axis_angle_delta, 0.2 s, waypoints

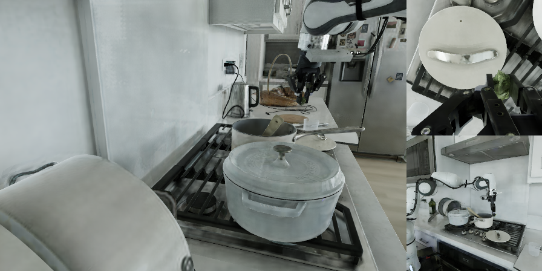R 646 -226 223, 8 -8 -99, 60 80 -1, 21. Camera 286 701 400, 63 -71 -32, -75 -66 0

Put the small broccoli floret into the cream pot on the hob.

position: 0.6 5.2 0.7; rotation: -0.19 -0.27 -0.95 3.1; gripper: 2.1
